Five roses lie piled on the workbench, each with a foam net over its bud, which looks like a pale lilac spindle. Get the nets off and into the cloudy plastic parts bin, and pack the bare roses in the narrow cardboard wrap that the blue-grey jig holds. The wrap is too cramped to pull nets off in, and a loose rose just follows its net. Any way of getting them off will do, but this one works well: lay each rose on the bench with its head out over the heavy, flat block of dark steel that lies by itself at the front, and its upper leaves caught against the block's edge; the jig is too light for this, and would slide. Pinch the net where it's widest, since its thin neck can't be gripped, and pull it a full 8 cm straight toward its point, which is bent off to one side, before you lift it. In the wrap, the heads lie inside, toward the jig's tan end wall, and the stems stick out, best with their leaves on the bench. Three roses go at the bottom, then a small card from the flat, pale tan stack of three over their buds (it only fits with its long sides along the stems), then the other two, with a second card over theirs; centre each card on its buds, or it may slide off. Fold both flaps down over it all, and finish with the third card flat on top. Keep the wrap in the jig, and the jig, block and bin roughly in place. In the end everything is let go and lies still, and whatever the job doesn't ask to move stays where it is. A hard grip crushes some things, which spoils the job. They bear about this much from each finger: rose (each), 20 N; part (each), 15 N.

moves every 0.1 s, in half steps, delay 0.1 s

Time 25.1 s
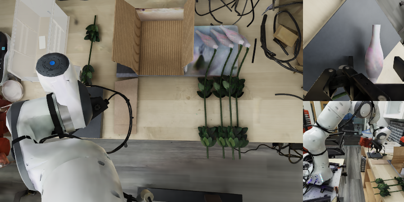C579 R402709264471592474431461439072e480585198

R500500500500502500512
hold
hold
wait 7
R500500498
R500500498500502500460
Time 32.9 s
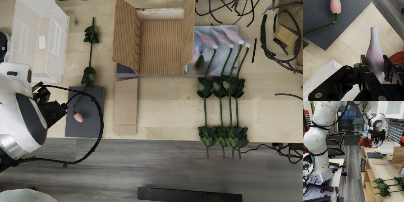C579 R384679269472596501428479434029e474572185

R387468655536510492500
R411476670538510492500
R434482685540510490500
R466520682544504488500
R485554671547498486500
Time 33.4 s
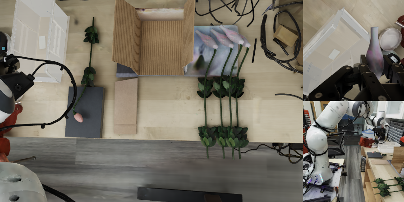C579 R368672296474594522426496433029e461588192

R492588634545492484500
R488604603545484484500
R483606573539480482500
R480598553537478482500
R480586541533480485500
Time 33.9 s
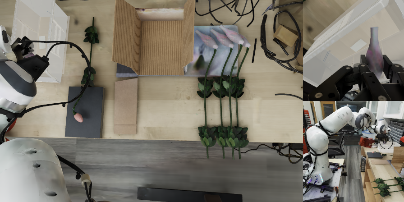C579 R369691315481589541430517430029e454608198

R481578535529480485500
R483568529525484487500
R483562527522486489500
R483556523520490493500
R483552521516492495500
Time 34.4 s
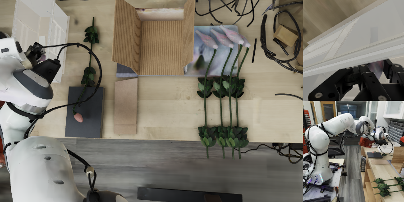C579 R369708318484586549438530427029e451622199

R483530517514492497500
R483510515512494497500
R483494515512494497500
R484490511510494498500
R486490509510496498500
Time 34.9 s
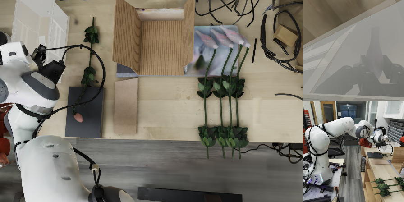C579 R368715320483585550439532427029e450629199

R488490507510496498500
R490492504508496498500
R492496504
R498498504
hold
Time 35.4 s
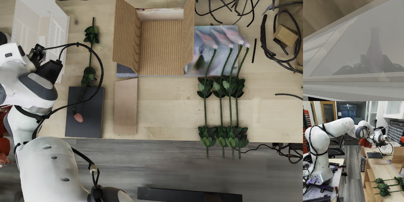C579 R366713320483583553442535427029e450631199

hold
hold
hold
hold
R500500498500502500509
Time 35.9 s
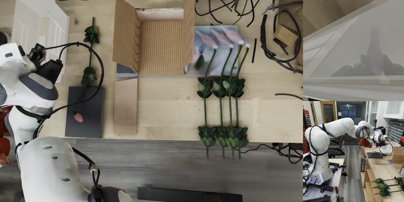C579 R366713321483583554442536427029e450631199

R500500498500502500509
R500500498500500500508
hold
hold
hold
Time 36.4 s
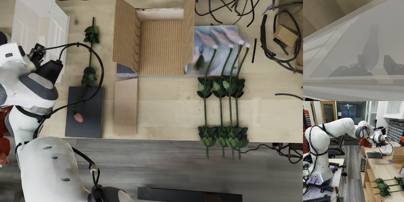C579 R366713321483582554441536427039e450630199

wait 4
R504480492
R505460488
R509434482498498496500
R513414475496498494500
R515396477493486484500
R517390479491476476500
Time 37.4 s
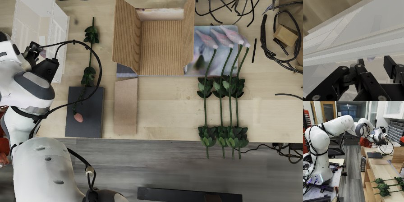C579 R366705321482581555443537427039e450624199

R519390483488460464500
R519390487486446459500
R530394489484432455500
R538396492484424453500
R554410488482416453500
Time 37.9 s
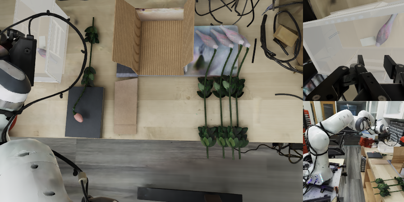C579 R370683320489587547479544413039e453612199

R563424481482412455500
R571446477480408457490
R577460473480406459491
R583482468478404463492
R589496466478402465500
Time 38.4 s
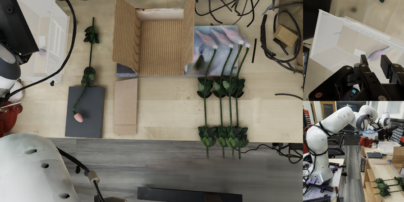C579 R382674320493593537534537413029e458607200

R592516462477402467500
R596528460477400469500
R590544458475402471500
R586554456475402475500
R572558459477410479500
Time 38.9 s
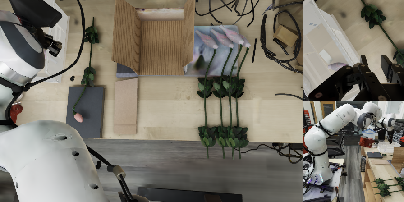C579 R400680318497597523582515445029e467602203

R560558463479418483500
R547554468481430487500
R535552472484438491500
R519552481486454495500
R509554486488466499500
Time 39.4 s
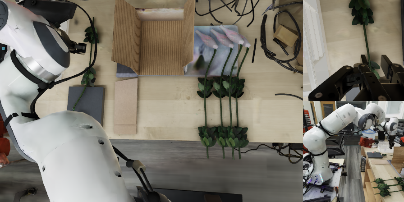C579 R413692315502599513599500485029e473603206

R499536488490478502500
R494518492492486504500
R490500496494490504500
R488492501496492506500
R488490501496492506500
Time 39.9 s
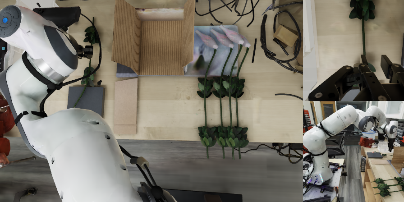C579 R414699313503599510600498494029e473605207

R490490500496494506500
R492494500496494504500
R496498498
hold
R498504498
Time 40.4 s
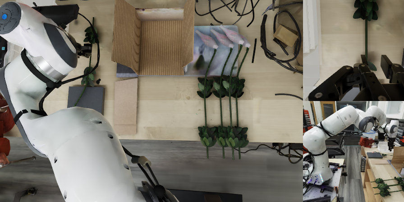C579 R413697314501600509600500497029e474606207

R498502498
hold
hold
hold
hold
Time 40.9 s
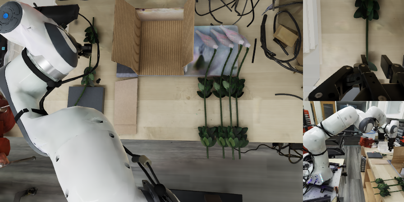C579 R413698313500600508600500497029e474607207

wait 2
R498524504
R497552512
R497576516
R495592522
R495596524
R493590526
R493562526506500500500
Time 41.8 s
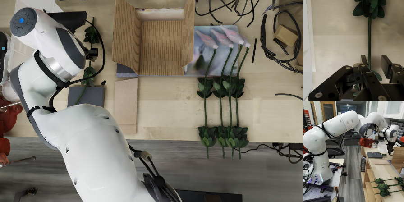C579 R413711313501600505600500497029e472616209

R493534524508500500500
R493510524508500502500
R495498522508500500500
R497496518508500500500
R497498514506500500500
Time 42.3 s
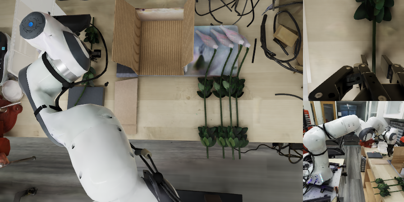C579 R413717315500600506600500496029e470622209

R496502510
R498504506
R498504504
R500504502502500500477
R500502500500500500477
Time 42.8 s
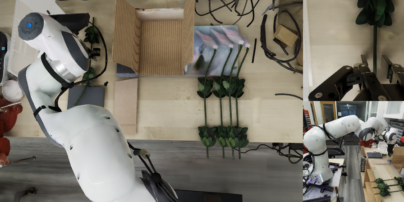C579 R413717317501600508600500497028e470623209

R500500500500500500480
R500498498500500500489
hold
hold
hold
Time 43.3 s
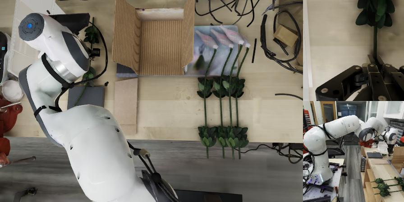C579 R412717317500600509600500497007e469623209

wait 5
R502484504
R502470510
R502440510
R502414506
R502426498
R502448490
R499474486494498500500
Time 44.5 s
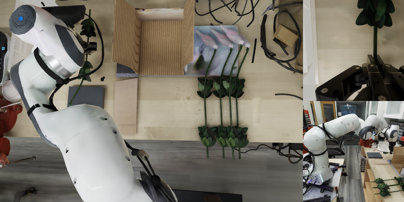C579 R413708320501599512600500496007e469620209

R499494484492498500500
R501500482492498500500
R501500484492498500500
R499498488
R500496494
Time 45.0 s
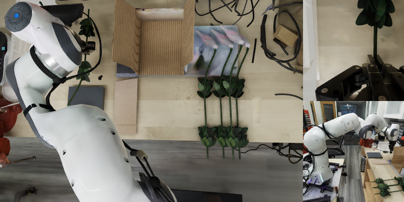C579 R413706318501600509600499497007e469619209

R500496498
R500494502
R502494504
R502496504
hold
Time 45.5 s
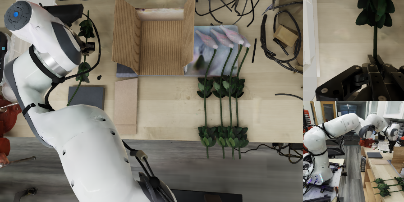C579 R413706318501600508600499497007e469619209

hold
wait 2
R502470492504508498500
R501438484508514496500
R505394466516530491500
R510362448521542487500
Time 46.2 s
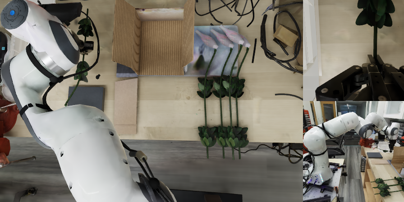C579 R412701318501600509600500494007e470615208

R523344431529554483500
R539340420533562481500
R554348414537572484500
R566356409540580488500
R580380410540588498500
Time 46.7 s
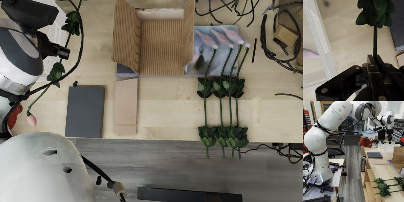C579 R411672308511597521592498461007e471588197

R588398412542594506500
R597426418539596514500
R601446420537598520500
R601468426535598529500
R599480428531598533500
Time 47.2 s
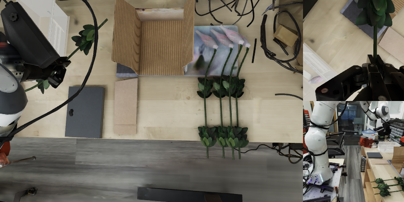C579 R423654295520593530555515418007e476567179

R597492428528598537500
R593498428526598541500
R591504428522598543500
R591508430520596545500
R591514434518598545500
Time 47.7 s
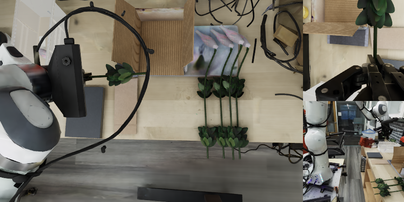C579 R439653284519593530494532405007e483557165

R591518436516598545500
R587524440514598543500
R586528442512600544500
R582534446510600542500
R580538450508600540500
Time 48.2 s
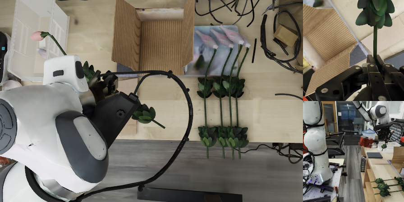C579 R455658274512596526434527430007e489552155

R578544455504602536500
R576550457502602536500
R572568461497602532500
R570584461493600530500
R549616466483576521500
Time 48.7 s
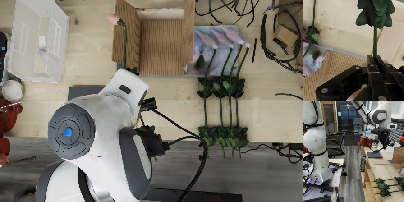C579 R469668266505598518402508484007e492551152

R529644471477554513500
R499660486472520507500
R480668499472494501500
R471652515476480501500
R467634527482472501500
